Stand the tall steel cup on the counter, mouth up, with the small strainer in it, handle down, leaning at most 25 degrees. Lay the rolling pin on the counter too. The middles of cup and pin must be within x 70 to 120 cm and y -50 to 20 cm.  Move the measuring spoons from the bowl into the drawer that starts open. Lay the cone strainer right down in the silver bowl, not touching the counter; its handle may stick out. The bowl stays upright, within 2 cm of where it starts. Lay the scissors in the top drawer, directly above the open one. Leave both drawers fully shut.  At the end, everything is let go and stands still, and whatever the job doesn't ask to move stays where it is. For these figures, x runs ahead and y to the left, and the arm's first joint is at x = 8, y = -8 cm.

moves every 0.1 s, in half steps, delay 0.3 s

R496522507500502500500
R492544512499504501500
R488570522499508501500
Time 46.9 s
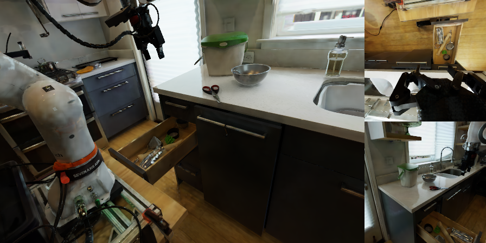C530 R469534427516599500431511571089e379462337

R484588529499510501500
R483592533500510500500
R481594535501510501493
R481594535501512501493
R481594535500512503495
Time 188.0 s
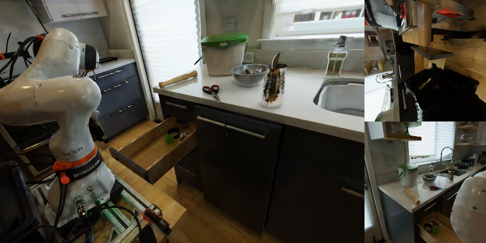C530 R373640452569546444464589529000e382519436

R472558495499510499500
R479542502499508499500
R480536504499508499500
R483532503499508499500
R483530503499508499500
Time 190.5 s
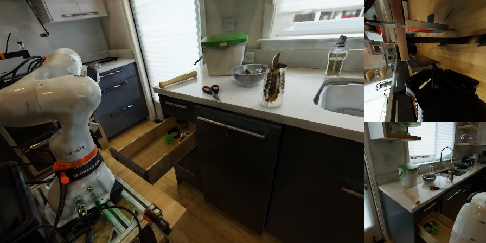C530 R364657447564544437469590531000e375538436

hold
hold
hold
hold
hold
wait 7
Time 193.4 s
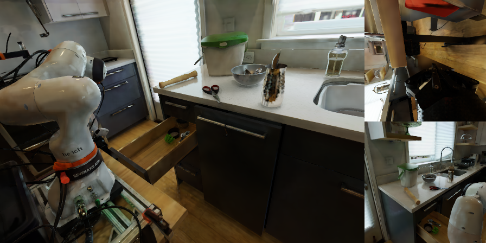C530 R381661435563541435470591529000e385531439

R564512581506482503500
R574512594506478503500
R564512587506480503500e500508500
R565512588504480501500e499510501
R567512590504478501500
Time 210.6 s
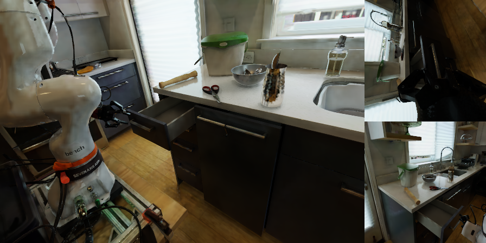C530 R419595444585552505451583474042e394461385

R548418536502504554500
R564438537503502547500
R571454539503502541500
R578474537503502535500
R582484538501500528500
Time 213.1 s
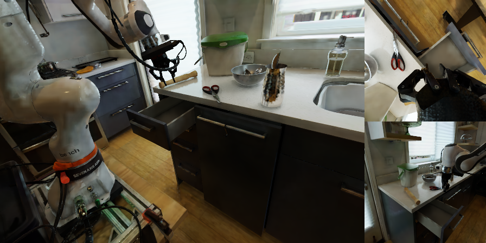C530 R478569465521598501403521490042e415456367

R618506544496500507500
R605506537493498504500
R607508534492500506500
R606508536492498506500
R615508538492500509500
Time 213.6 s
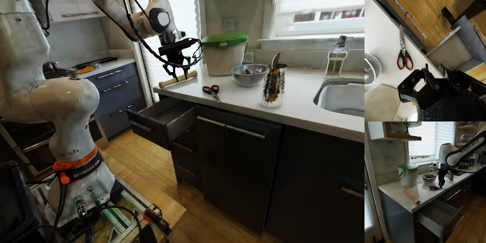C530 R493568470514599503401514492042e417458379

R600508533492498506500
R600510533492498506500
R595512533492498506500
R589514534493498507500
R582514532493498507500e556558572
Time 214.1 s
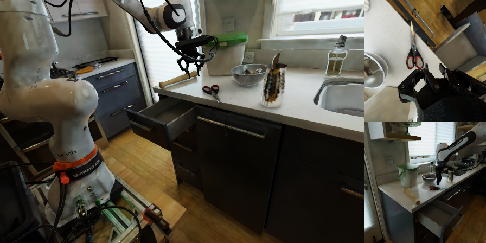C530 R507567474507600503400508494042e422463391

R572516529492496506500
R555518524493496504500
R546518521494496503500
R540518518494496503500
R537516518494496503500
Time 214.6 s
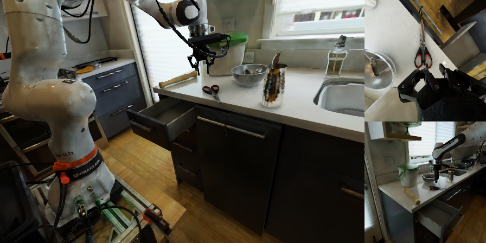C530 R518567477503600502400503495042e427469399

R539516517494496503500
R539518517494498503500
R539518514494498503500
R536520514494496503500
R532520513496496502500
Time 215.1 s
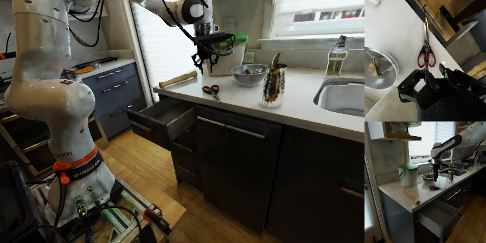C530 R522566478501600502400501495042e430472403

R526520510496496502500
R522520509496496502500
R517520508494496500500
R517518508494496500500
R516518507494496500500
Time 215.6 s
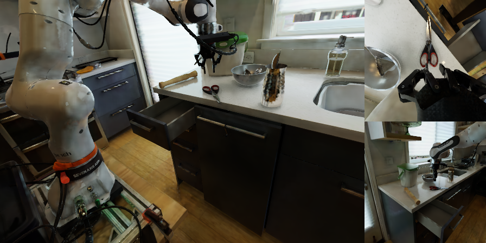C530 R524566479500600502400500495042e433474405

R516518507
R513514504
R509506503
hold
R500494500
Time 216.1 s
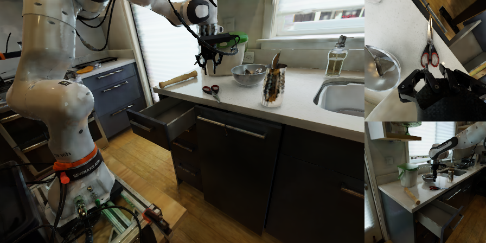C530 R526569480499600500400499494042e434476406

R497492497
R497496497
R496498496
R496498496
R496498496
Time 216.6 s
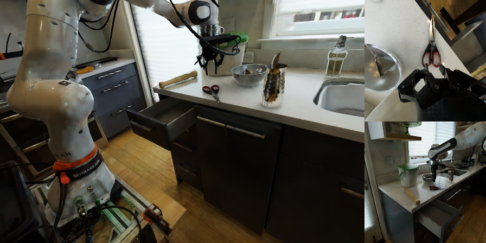C530 R527569481500600499400500493042e435478407

R496498496
R496498496
R496498496
R496498496
R496500496
R496500496
R496502496
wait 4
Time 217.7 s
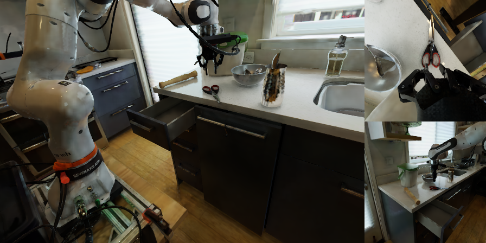C530 R526569480499600499400499494042e435477407

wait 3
R502524507501496499500
R499548510501494499500
R500564511501492499500
R503572511501494499500
R510572510
R513568509
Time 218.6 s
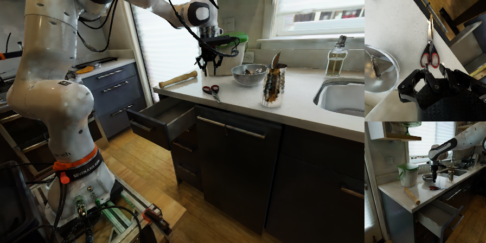C530 R525572480499600499400499492042e435477407

R513552509
R513544512
R513538512
R513532512
R513532512506500500500
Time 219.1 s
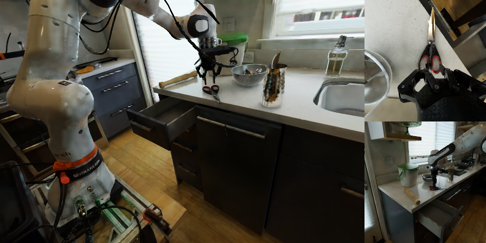C530 R524582480499600497401499490042e435479409

R513532512506500500500
R512528514506500500500
R512528514506500500500
R512530514507500501500
R513528512507500501500
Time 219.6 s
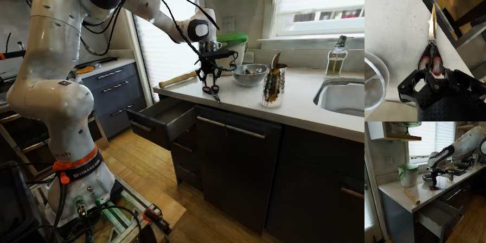C530 R524586480500600497401500490042e435480410

R513524512
R515518511
R513514512
R513514512
R513512509
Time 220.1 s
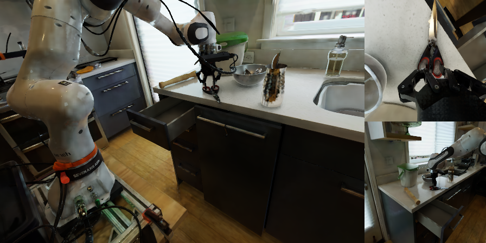C530 R524588480500600498401500489042e436481411

R512510505
R509504505500500500460
R504498507500500500460
R503496508500500500461
R500496506500500500471
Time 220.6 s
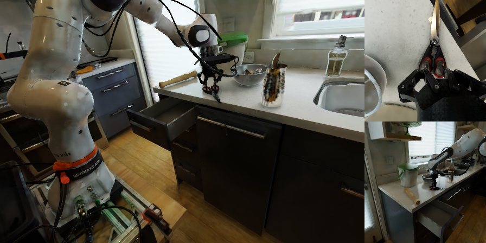C530 R526591480499600500401499490039e436482411

R500498500499500501477
R500498497499500501477
R498498496499500501477
R497498497
R496498496
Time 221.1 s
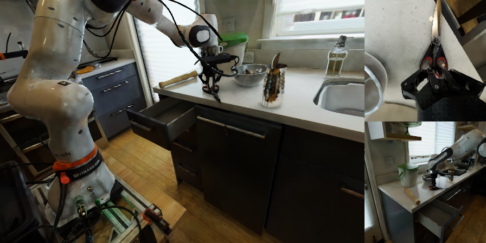C530 R526590482500600501401500489023e437483412

R496498496
R496498496
R497498497
hold
hold
hold
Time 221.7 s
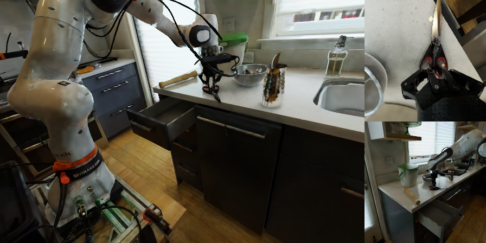C530 R526590481499600500401499489023e437483412

R494474492
R487452485
R460420476
R434396468
R408414469
R387442474497500497490
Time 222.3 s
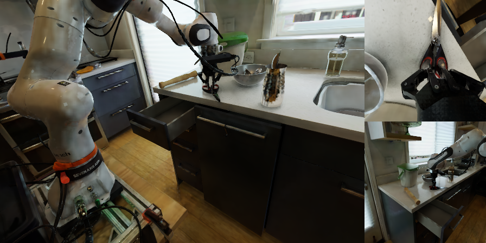C530 R525587482499600501401499489023e435480410

R376474478
R403496478
R412504481
R416506485500502494490
R410506488501502493490
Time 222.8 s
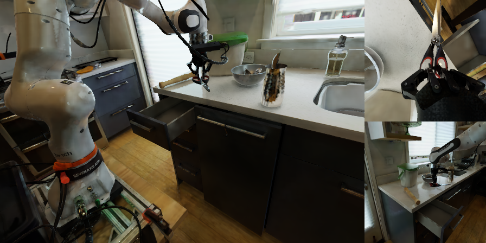C530 R509575481497600500401497487023e428471403

R427504490503502494490
R420502492504502493490
R416502493504502493490
R406504495504500493490
R422502496504500493490
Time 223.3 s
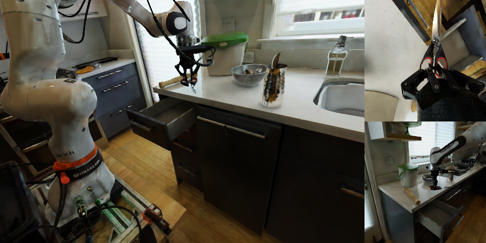C530 R495576482496600498401496486023e422467399

R418502497504500493490
R415502495504502493490
R405504496505502494490
R422504496505502494490
R419508496505500494490
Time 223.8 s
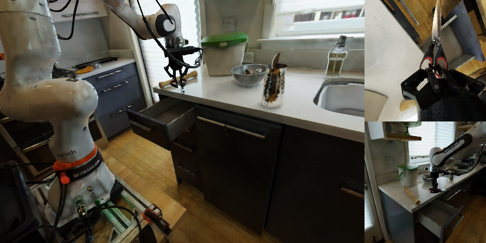C530 R481577483497600498401497484023e418464394

R418512494505500494490
R408516496505500494490
R426514497505502494490
R435532497505502494490
R442550495505502494490
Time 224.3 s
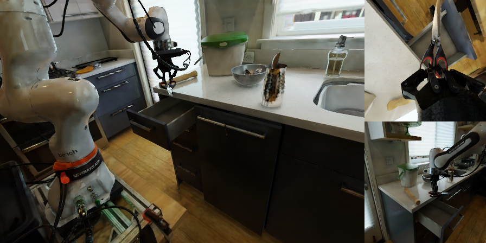C530 R466578484497600498402497483023e415462391

R449558493503502494490
R460576493503502494490
R474590498504502496490
R486590501504504496490
R492598500504504496490
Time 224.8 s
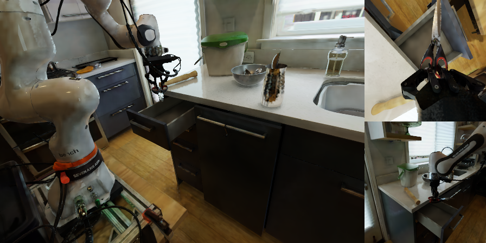C530 R455585484498600498402497482023e413462391

R494600503504502496490
R496592502506502497490e510526545
R496588502e513528545
R500580500
R503570500
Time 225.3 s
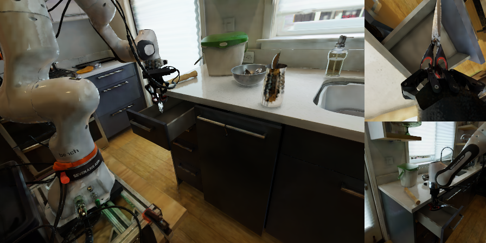C530 R453601484499600498401499483023e413465399

R501560499
R500546500
R499538501
R500530503
R500526503
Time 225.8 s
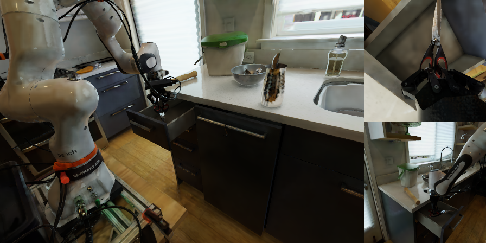C530 R453613484499600498401498483023e415470406

R503526503
R503526503
R503526503
R503524503
R502518504
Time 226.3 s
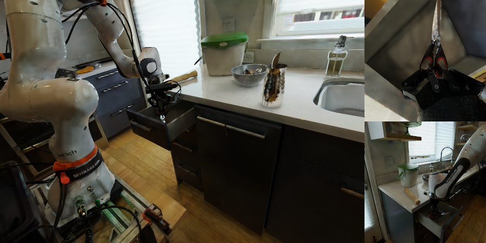C530 R453617484499600498401498483023e415472408

R503512506
R503508506
R503506506
R503506506
R503506506
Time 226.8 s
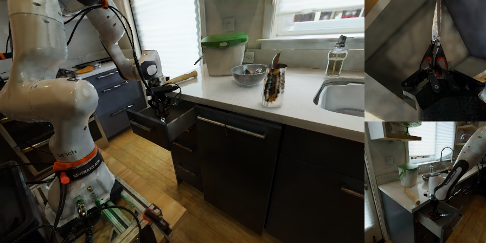C530 R453619484499600498401498483023e416473410

R501506501
R500504497
R500502494
R498500493
R497498494
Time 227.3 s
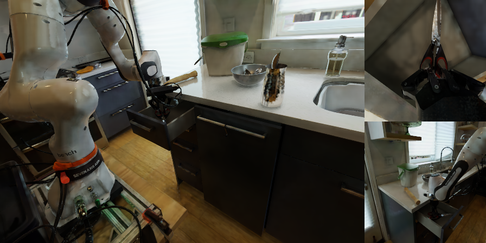C530 R454620485500600500401500483023e416473410

R498496496
R497496497
R499494499
R499494499
R499494499
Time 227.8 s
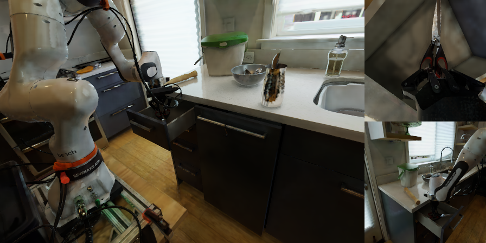C530 R454621484500600500401500483023e416473410

R499494499
R499496499
R499496499
hold
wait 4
R499516499
